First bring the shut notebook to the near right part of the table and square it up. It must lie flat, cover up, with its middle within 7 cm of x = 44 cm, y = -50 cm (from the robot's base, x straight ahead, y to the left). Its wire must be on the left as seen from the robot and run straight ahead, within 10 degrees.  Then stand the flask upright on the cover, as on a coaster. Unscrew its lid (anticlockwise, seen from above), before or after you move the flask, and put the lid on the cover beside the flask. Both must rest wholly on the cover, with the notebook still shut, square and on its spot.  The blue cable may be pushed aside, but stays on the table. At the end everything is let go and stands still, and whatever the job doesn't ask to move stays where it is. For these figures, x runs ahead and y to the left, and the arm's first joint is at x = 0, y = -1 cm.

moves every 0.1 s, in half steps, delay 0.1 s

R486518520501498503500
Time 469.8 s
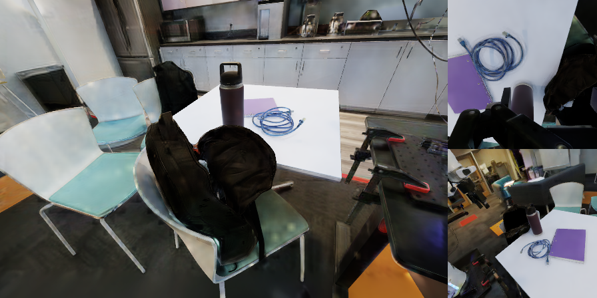C536 R563498374488599512468508406087e676418309

R473534540500496504500
R472536542
R466546555500496504500
R462550564499494506500
R456554572501492507500
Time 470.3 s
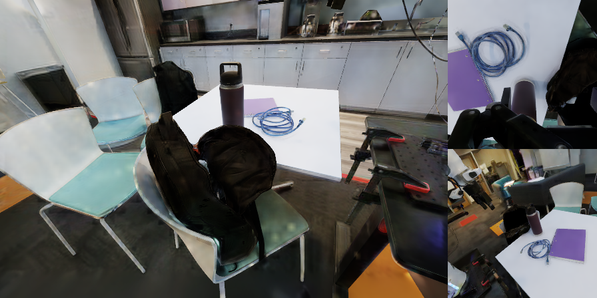C536 R559503379485598512468506406087e671416312

R465542561500492504500
R461544561500492504500
R455542565501492507500
R446546570500492509500
R454538558499494506500
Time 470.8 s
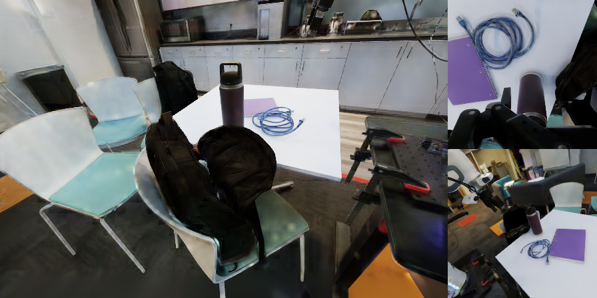C536 R553513390480597512470506405087e660412319

R449542558497494505500
R444544560499492506500
R439548566498492508500
R449542558499492506500
R447544562499492506500
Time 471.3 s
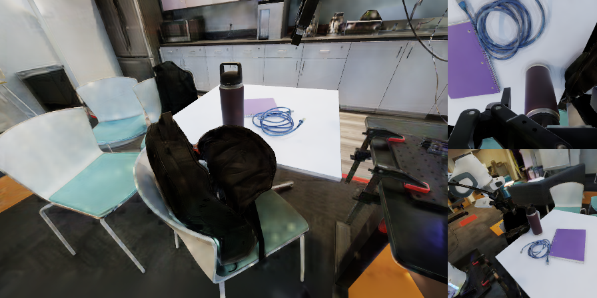C536 R546521400476597511473505404087e647410328

R444546565501492507500
R439550571500492509500
R450542561501494507500
R448546564502494505500
R445548567504492506500
